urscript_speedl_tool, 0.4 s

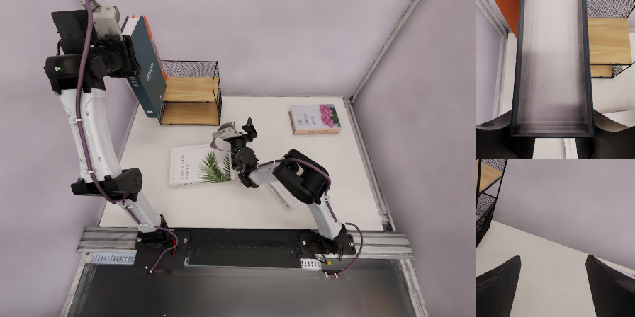R 8 662 546, -4 -27 96, 89 -45 -9, 69. L -319 406 549, 0 45 89, 100 2 -1, 36. Camera 845, -1 87 50, 100 1 0

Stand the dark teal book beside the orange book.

speedl(in_tool([0.000, 0.000, 0.000, 0.00, 0.00, 0.00]), a=5) # right
rq_move(50) # right
speedl(in_tool([-0.021, 0.001, 0.101, -0.02, 0.01, 0.02]), a=5) # left
rq_move(183) # left
